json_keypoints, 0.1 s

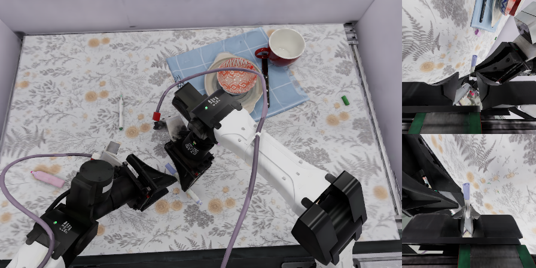R 234 32 114, -39 51 -77, 52 -57 -64, 11. L 233 78 117, 45 -62 -64, 43 -48 77, 47. Camera 146 1 746, 32 -2 -95, -4 -100 0
{"right": {"points": [281.4, -29.2, 205.6, 226.1, 40.5, 123.6, 242.3, 22.7, 103.6]}, "left": {"points": [178.3, 151.9, 194.2, 247.4, 61.6, 143.1, 218.5, 93.5, 91.6]}}

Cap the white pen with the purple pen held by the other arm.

{"right": {"points": [269.1, -24.6, 206.0, 214.4, 32.7, 115.2, 225.8, 21.3, 103.4]}, "left": {"points": [175.0, 172.9, 232.3, 252.7, 95.8, 172.7, 220.6, 130.4, 124.3]}}
